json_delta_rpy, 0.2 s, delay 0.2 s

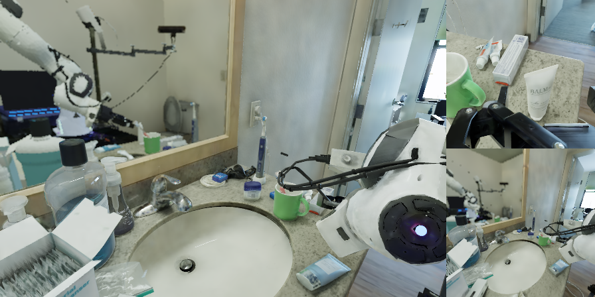R 392 -118 106, 41 -79 -45, -90 -44 -3, 88. Camera 242 438 411, 69 -64 -33, -67 -74 4

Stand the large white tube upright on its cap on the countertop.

{"arm": {"position": {"x": 0.2, "y": -0.2, "z": -0.7}, "rotation": {"roll": 0.2, "pitch": -0.1, "yaw": -0.3}, "grip": 1.00}}
